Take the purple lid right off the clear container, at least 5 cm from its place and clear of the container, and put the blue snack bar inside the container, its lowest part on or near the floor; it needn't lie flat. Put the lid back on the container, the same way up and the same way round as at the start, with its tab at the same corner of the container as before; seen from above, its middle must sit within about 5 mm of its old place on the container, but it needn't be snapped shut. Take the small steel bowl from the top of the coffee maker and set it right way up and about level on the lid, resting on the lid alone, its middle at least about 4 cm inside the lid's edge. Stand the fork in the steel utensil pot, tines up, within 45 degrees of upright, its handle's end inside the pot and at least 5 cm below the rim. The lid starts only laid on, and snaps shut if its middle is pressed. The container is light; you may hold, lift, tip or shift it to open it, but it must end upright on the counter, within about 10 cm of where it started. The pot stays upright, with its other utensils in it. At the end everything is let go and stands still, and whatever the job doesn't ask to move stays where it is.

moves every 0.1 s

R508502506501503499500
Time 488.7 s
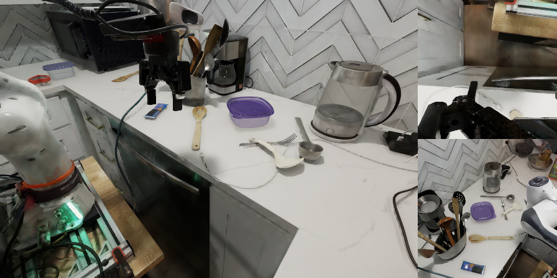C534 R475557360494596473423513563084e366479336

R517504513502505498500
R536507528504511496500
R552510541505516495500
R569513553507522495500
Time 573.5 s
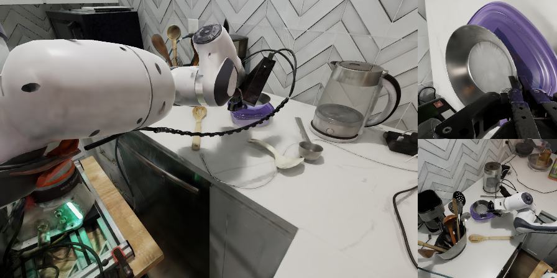C534 R536583422540576551454565440004e440522298

R496502501501501501518
R496501501501501501516
R496501501501501501506
R496501500
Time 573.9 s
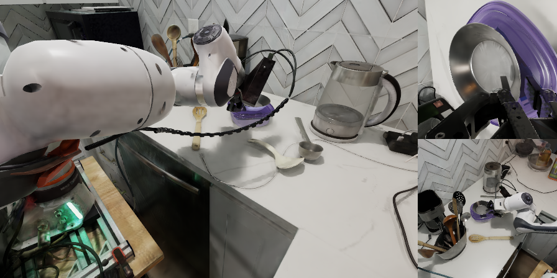C534 R536583422540576551454565440021e440522298

R496502500
R496502500
R496502499
R498502499
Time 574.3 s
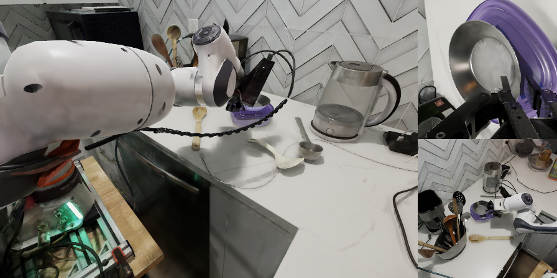C534 R535584423540576552453565441020e440522298

R499501498
R500500498
R500500498
R500500498
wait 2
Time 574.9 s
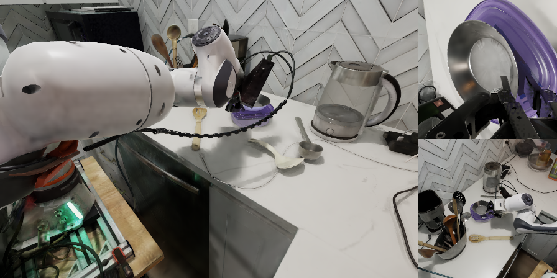C534 R535584422540576552453565441020e439522298

hold
hold
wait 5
R496492495
R492484490
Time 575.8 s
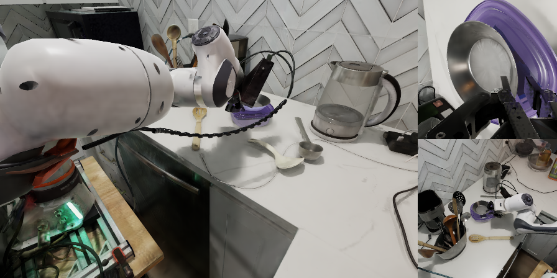C534 R535583422540576551453565441020e438521297

R485467481500500500540
R479454474500500500540
R478450474499500501538
R480452477498499502529
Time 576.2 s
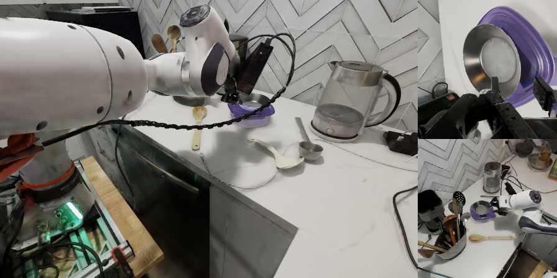C534 R532570416543574552453568443045e430518293

R483464485498498502520
R487474492498497502511
R490486496498496503500
R492494498498496503500
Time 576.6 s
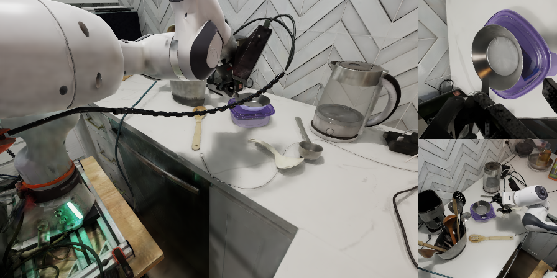C534 R529562414544574551453567443060e425516291

R493497499499497503500
R495498498499497503500
R495498498499497503500
R495498498499497503500
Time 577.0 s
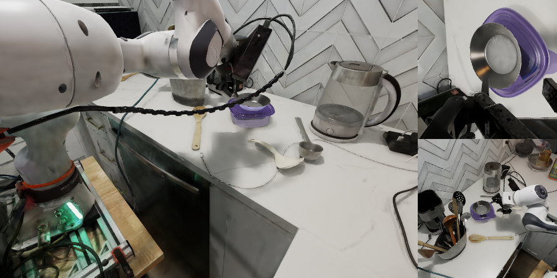C534 R529562413542575551453566442060e425516291

R496497498500498502500
R498497499
R500498499
hold
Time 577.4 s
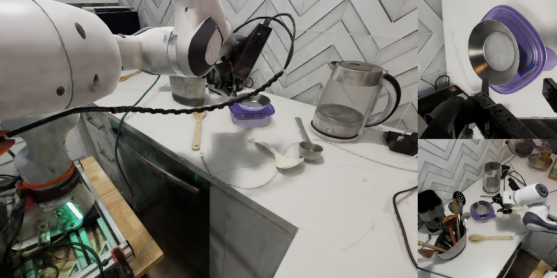C534 R528562413541576551453565441060e424517291

hold
hold
hold
hold
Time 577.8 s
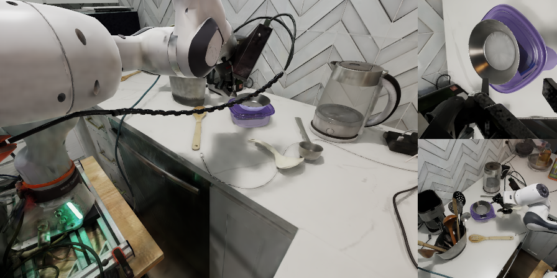C534 R528561413540575552453566441060e425518290

hold
hold
hold
hold
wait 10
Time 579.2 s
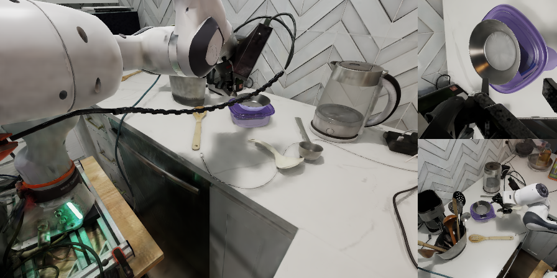C534 R528562413541576551453566441060e425518290

hold
hold
hold
hold
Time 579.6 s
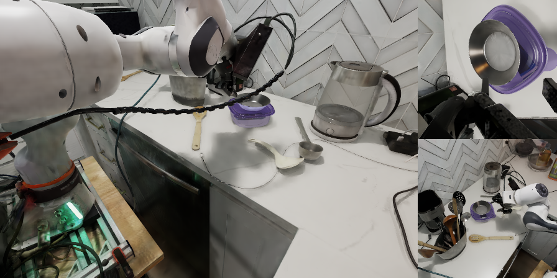C534 R528562413541576551453565441060e425518291

hold
hold
hold
hold
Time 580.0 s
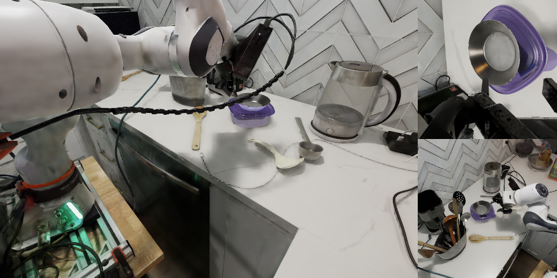C534 R528562413541576551453565441060e425518291

done
